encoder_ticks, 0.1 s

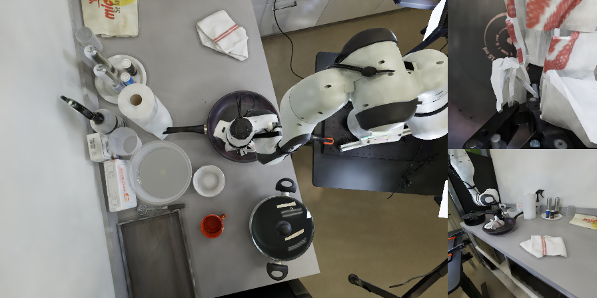R joints 14 36 -1 -127 -4 164 -10, 517 122 18, 1 -2 -100, -45 89 -2, 33. Camera 554 298 1185, 1 -13 -99, -100 -8 0
2205,2456,2036,600,2003,3915,1935,33

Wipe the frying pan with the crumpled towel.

2203,2443,2044,583,2008,3910,1937,0
